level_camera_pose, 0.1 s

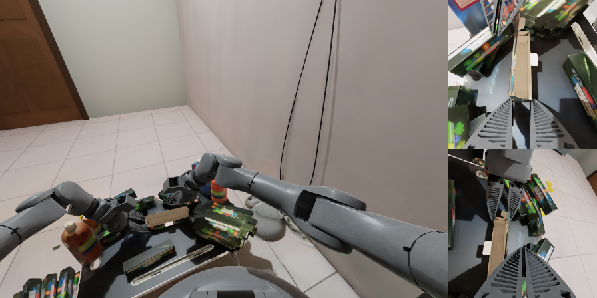R -232 604 531, -60 76 23, -28 -47 84, 3. L -330 688 466, 44 85 28, 33 14 -93, 33. Base. Camera 713, 0 54 84, 100 0 0
R442651383440576523472453584003 L417672366544585528533514407033 B500500500

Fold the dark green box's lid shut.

R442655382440576523472453584003 L417672367543586528533514407030
